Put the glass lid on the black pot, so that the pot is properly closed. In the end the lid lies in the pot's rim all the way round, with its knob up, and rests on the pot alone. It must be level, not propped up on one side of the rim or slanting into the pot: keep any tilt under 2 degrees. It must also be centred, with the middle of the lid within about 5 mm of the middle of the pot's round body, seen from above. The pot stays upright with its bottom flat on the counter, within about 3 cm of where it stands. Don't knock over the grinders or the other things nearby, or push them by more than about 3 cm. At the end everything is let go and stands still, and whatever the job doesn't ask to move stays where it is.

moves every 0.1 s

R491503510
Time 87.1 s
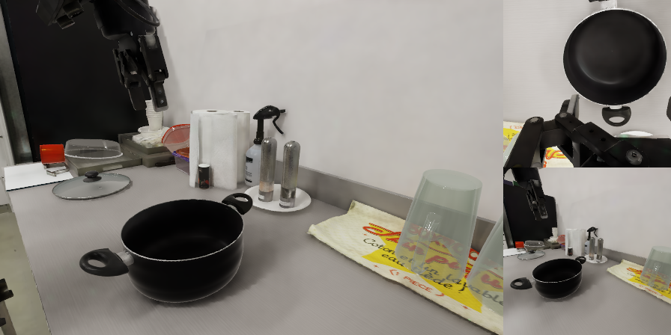C518 R457516364517598505435508576084e346417305

R483507519
R474510530500500501500
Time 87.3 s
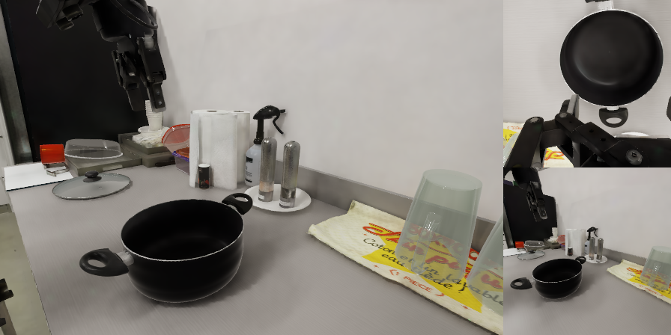C518 R455517367516599504435508575084e346417305

R469512536
R467512538500501501500
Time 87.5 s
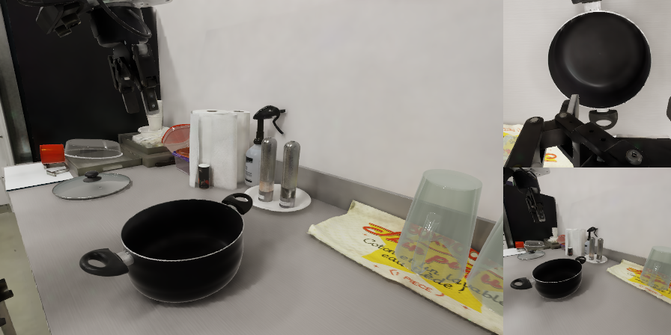C518 R450519372515599503434508575084e346417306

R476509528
R477510528
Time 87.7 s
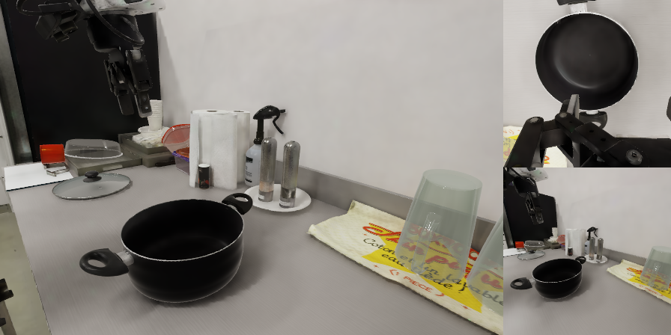C518 R446520377515599503434508575084e346417307

R476511529501502501500
R472512534
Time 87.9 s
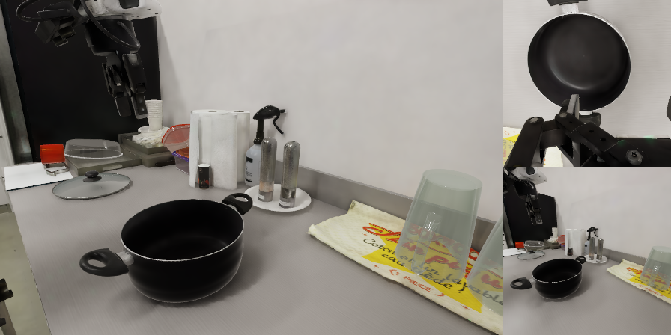C518 R442521380515599502434508575084e346417307

R477510528
R476510529502501502500
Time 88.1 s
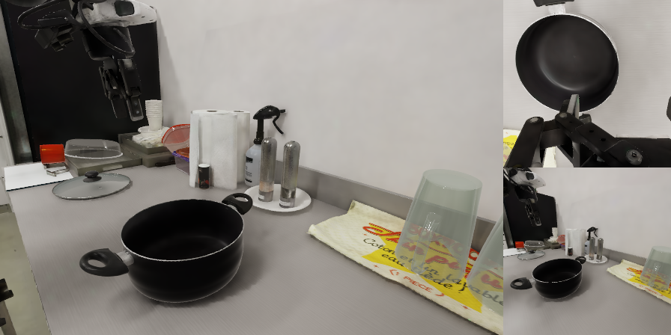C518 R438523385514599502434508575084e346417308

R475511531502501502500
R471512535502502502500
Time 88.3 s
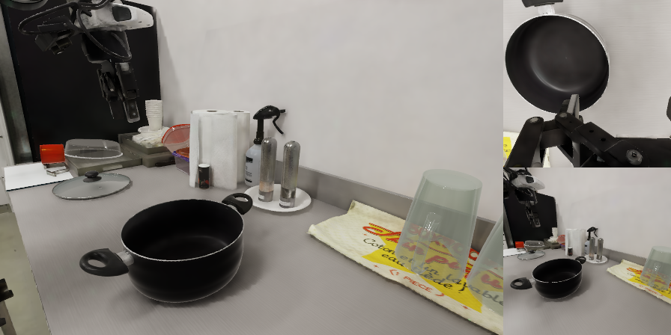C518 R435524389513599502434507575084e346417309

R477510529
R476511530
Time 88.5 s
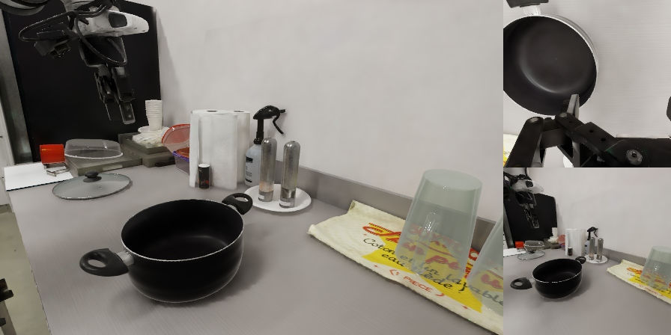C518 R431526393513599502434507575084e347417311

R475511531
R471512535501501502500
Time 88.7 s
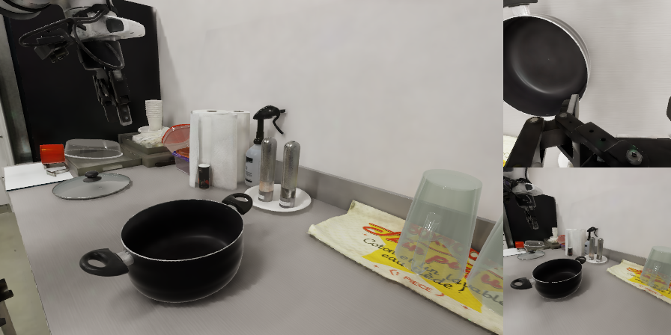C518 R427528397513599502434507575084e348417312

R476509529
R476509531
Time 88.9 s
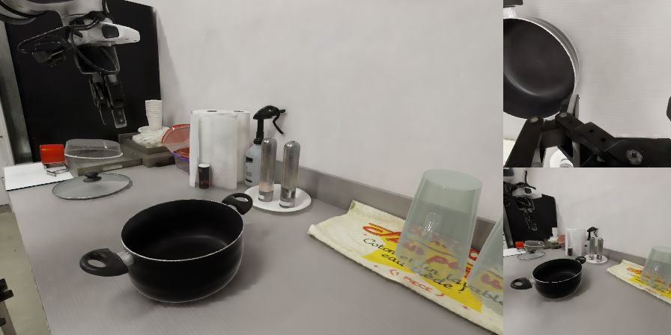C518 R423529401512599502434507574084e348417313

R477509533501502502500
R473510538501502502500
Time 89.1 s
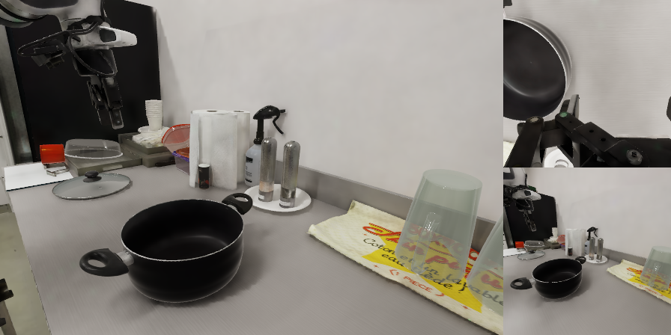C518 R419531405512599502434506575084e349417315

R479508532501502502500
R478509534501502502500
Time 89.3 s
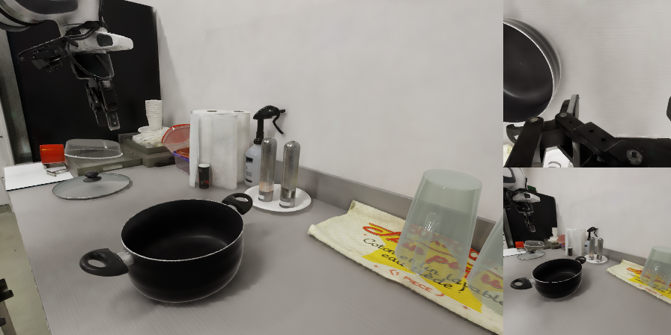C518 R415532409511599502434506575084e350417317

R477510535501502502500
R473511539501502502500
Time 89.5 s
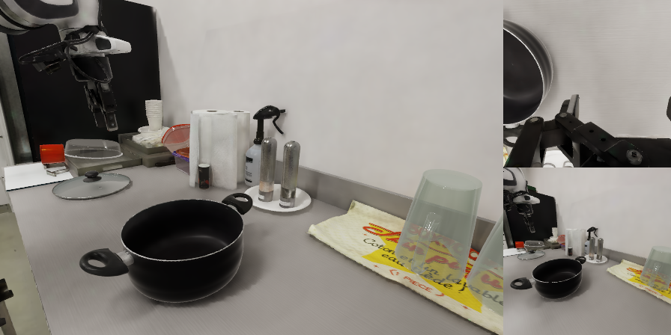C518 R412534414511599502434506575084e351417320

R478509533
R477509534
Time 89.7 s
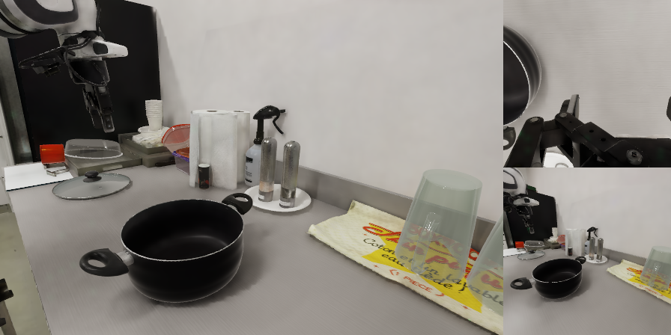C518 R408535418510599502434505575084e352418322

R477509535501502502500
R474510538
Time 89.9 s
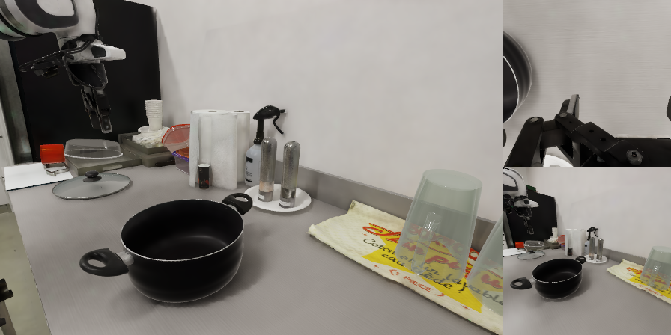C518 R404537422509600502434504575084e354418325

R480509532
R479510533500501502500
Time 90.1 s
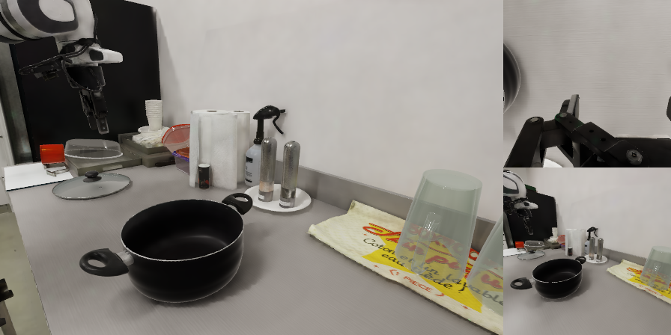C518 R400538427508600502434504575084e355419327

R478510535
R475511539
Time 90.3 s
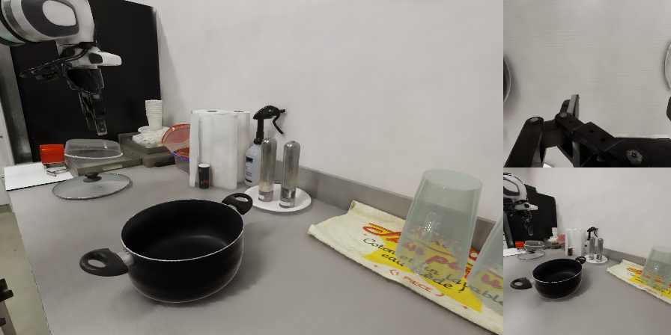C518 R396540431507600502434503575084e356420330

R480509532
R479510533499501501500
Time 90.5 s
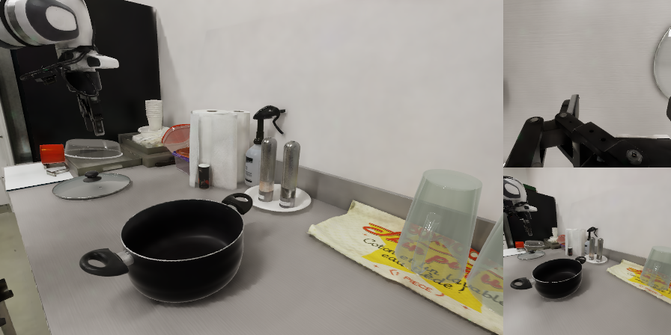C518 R392541435506600502434503575084e358420333

R478511534
R475511538
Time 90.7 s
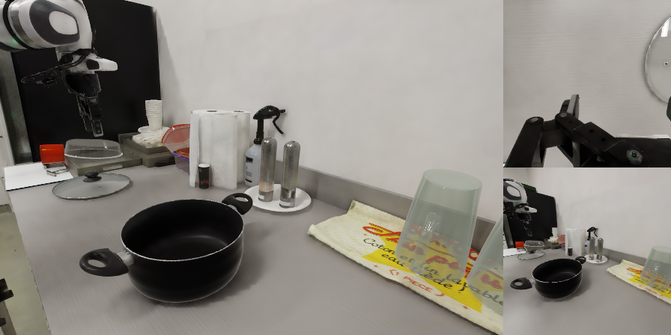C518 R389543440506600502434502575084e359422337

R480509531
R479510531499501501500
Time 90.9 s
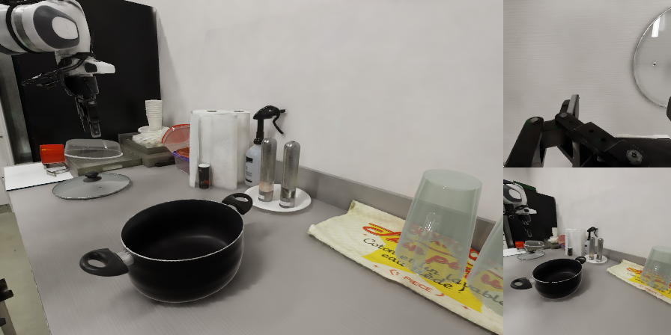C518 R385544444505600503434502575084e360423340

R478510533
R475511536
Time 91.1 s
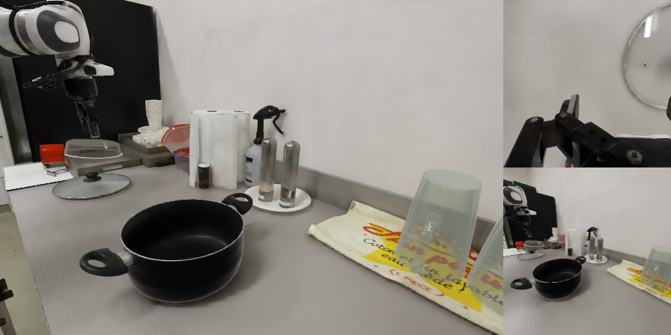C518 R381546448505600503434501575084e361424343

R480509530
R478511530498501501500
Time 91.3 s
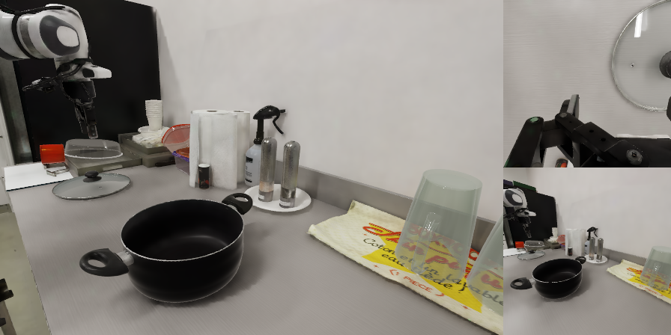C518 R377547453504600503434500575084e362426347

R478512531497501501500
R475513535497501501500
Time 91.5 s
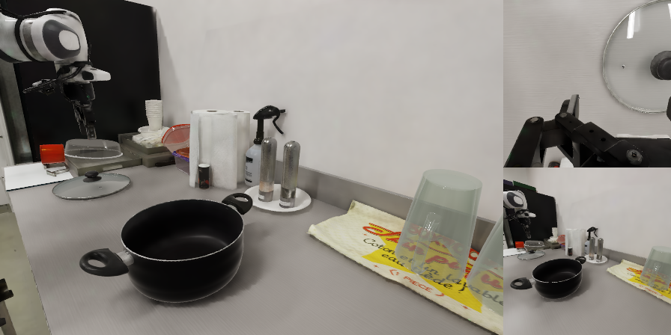C518 R374549457503600503434500575084e363428350

R480511529
R479515529
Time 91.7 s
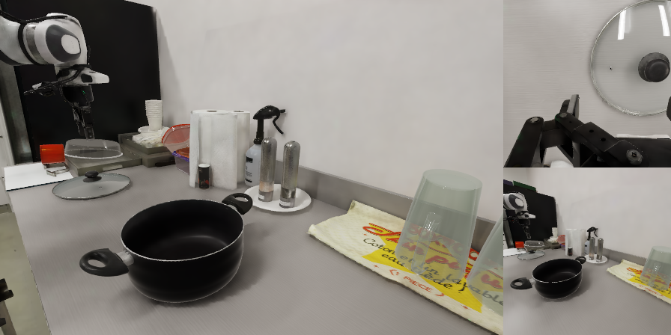C518 R370551461503600503434500575084e363431354

R479518530498502501500
R477521533
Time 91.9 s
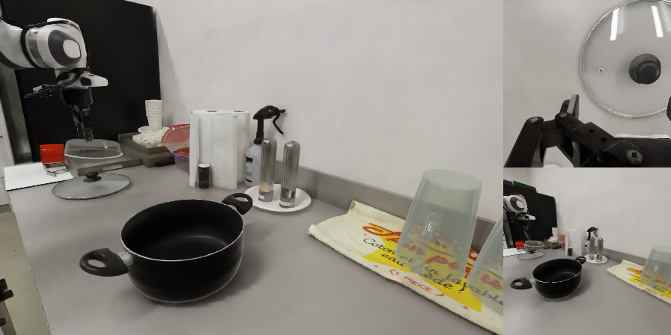C518 R367553465502600503434499575084e364433358

R482517527
R484523525
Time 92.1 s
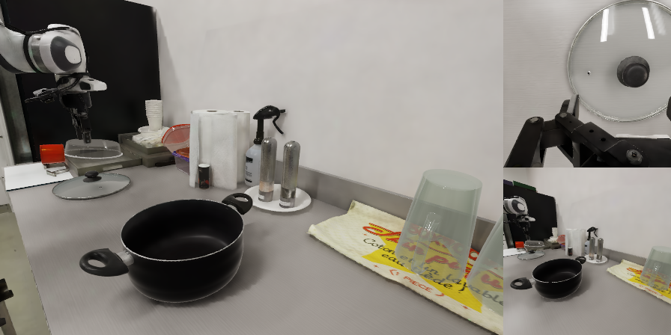C518 R363556469501600503434499575084e364436362

R488526522497501500500
R490528520
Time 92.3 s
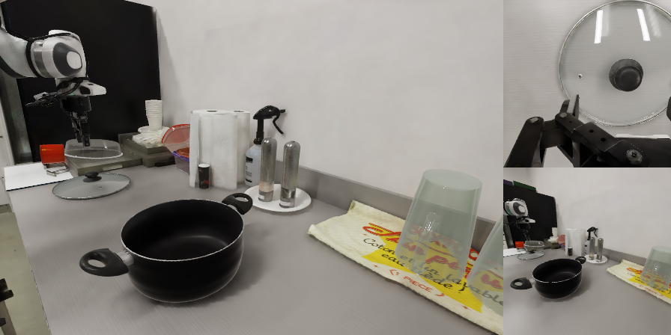C518 R360560471500600502434498575084e364439365

R492527518
R495521515
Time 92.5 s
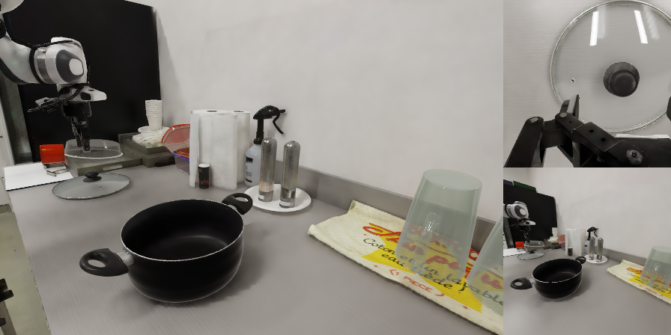C518 R359564473499600501434499575084e365442368

R498517512
R500514509
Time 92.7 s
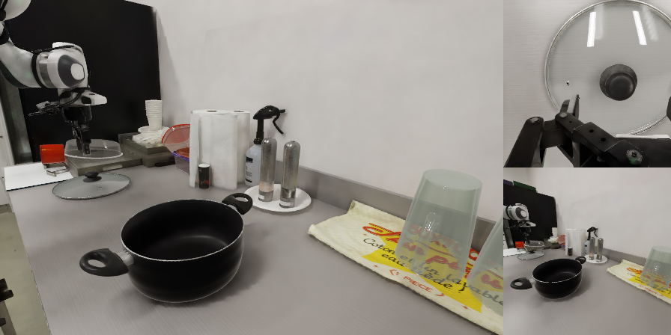C518 R358567474499600500434499575084e365444370

R502512507
R502511506
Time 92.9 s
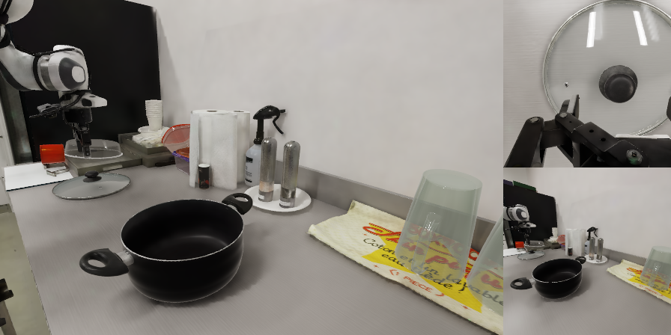C518 R358569475499600500434500575084e365445371

R502511506
R502511506501501499500
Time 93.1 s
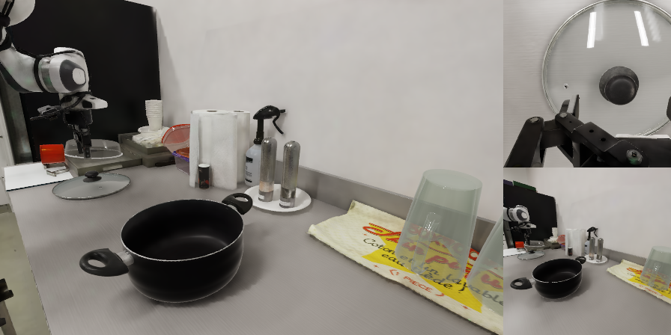C518 R358570475499600499434500575084e365446372

R502511507
R502509506
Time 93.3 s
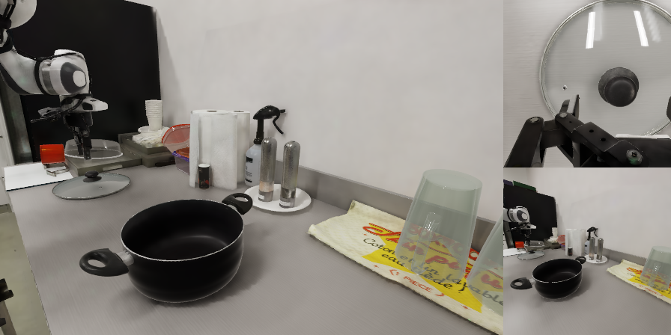C518 R357572475499600500434499575084e365447373

R503506506
R503504505
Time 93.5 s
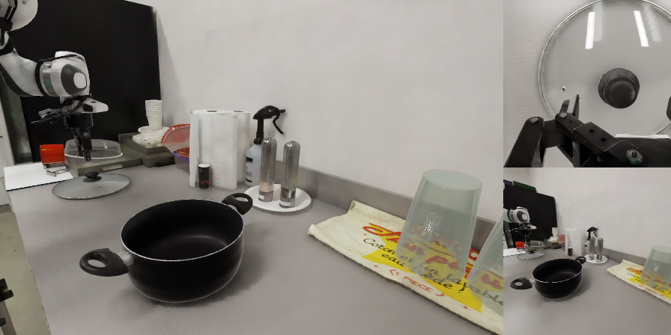C518 R357573475498600500434499575084e365447373

R503502505
R503501505
R502501505
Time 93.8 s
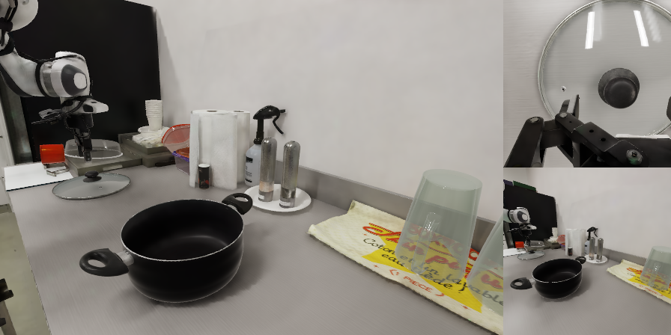C518 R358573475498600500434499575084e365447373

R502501505
R502501504
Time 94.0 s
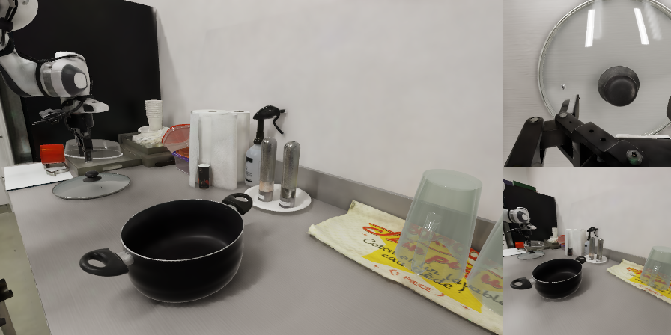C518 R358573476499600500434499575084e365448373

R501501503
R501501502
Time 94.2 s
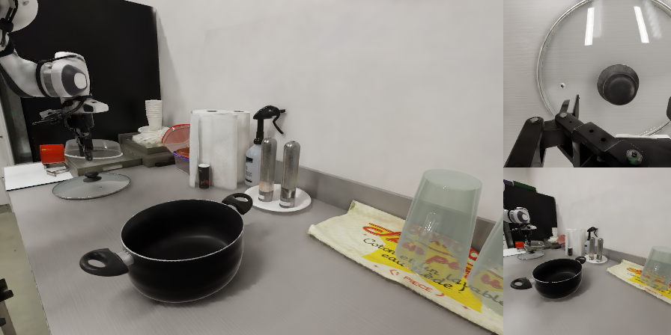C518 R358573476500600500435500576084e365448374

hold
hold
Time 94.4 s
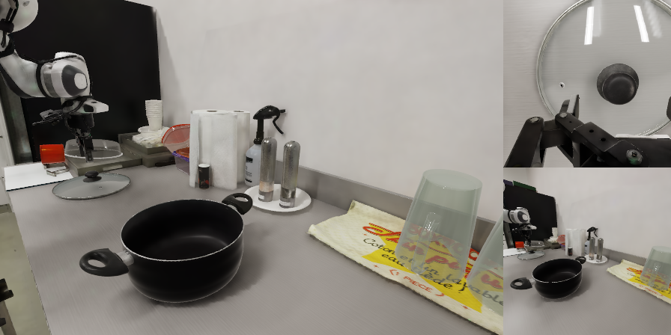C518 R358573477500600501435500576084e365448374

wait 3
R500508502
R500517505
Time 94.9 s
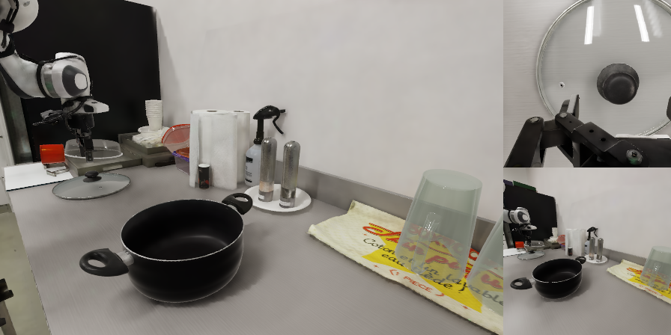C518 R358574477500600501435500576084e365449375

R500524507
R500527507
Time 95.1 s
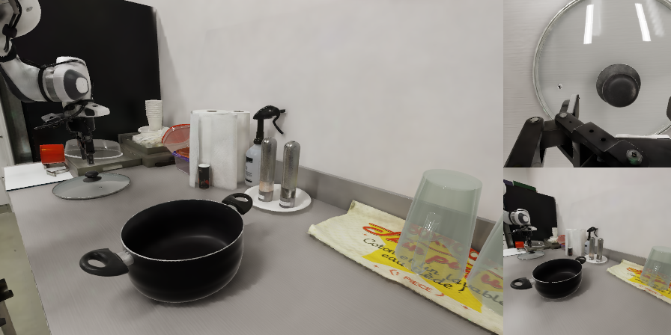C518 R358577477500600500435500576084e365451376

R500525507
R500520506
